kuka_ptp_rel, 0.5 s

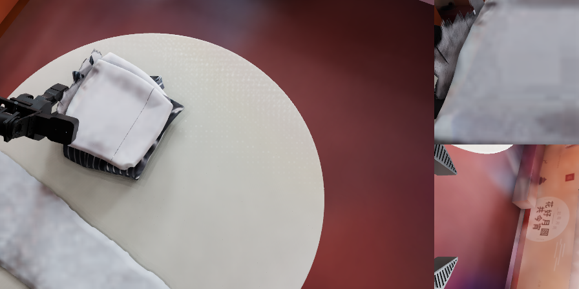R joints 5 -14 -21 -139 12 74 48, 478 -340 176, 77 21 -60, 26 -97 -1, 108. L joints -67 78 -97 -85 -1 10 -20, 526 515 36, 62 6 -78, -78 3 -62, 40. Camera 200 32 957, 35 12 -93, 33 -94 0

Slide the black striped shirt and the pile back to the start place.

L: PTP_REL {A1 0.10, A2 -0.99, A3 -0.03, A4 -11.44, A5 0.07, A6 12.33, A7 -0.10}
L: GRIP(39.8)
